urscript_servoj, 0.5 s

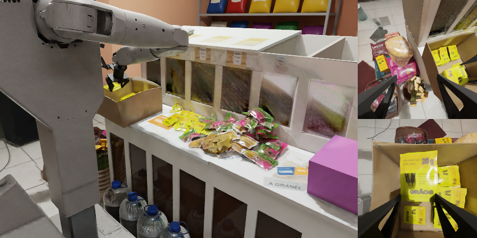R joints -80 -4 104 90 -78 -45 -5, 441 327 154, 10 51 -86, 99 -4 9, 73. L joints 53 102 -76 -107 81 19 18, 494 542 248, 66 -31 -69, -36 -93 7, 89. Camera -385 -1064 534, 65 68 -34, 72 -69 0
servoj([-1.3959, -0.0665, 1.8207, 1.5769, -1.3613, -0.7849, -0.0837]) # right
rq_move(49) # right
servoj([0.9260, 1.7870, -1.3295, -1.8684, 1.4197, 0.3360, 0.3098]) # left
rq_move(4) # left

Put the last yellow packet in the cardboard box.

servoj([-1.2318, -0.0265, 1.8179, 1.4374, -1.1980, -0.7601, -0.0169]) # right
rq_move(63) # right
rq_move(0) # left
